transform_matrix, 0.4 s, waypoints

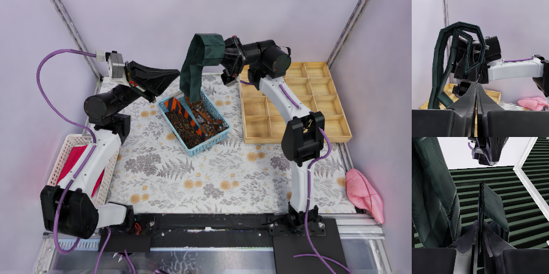R 344 -3 505, -33 94 8, -93 -31 -20, 4. L 293 96 489, 29 -84 46, -95 -32 0, 0. Camera -171 -1 960, 50 2 -87, 1 -100 -2
right matrix: 0.164 -0.929 -0.332 0.344 0.138 -0.312 0.940 -0.003 -0.977 -0.200 0.078 0.505; gripper: 0.004
left matrix: -0.149 -0.946 0.286 0.293 0.437 -0.323 -0.840 0.096 0.887 0.000 0.462 0.489; gripper: 0.000

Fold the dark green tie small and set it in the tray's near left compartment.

right matrix: 0.208 -0.918 -0.337 0.333 0.175 -0.304 0.937 -0.001 -0.963 -0.253 0.097 0.518; gripper: 0.000
left matrix: -0.148 -0.941 0.303 0.295 0.441 -0.337 -0.832 0.096 0.885 0.011 0.465 0.489
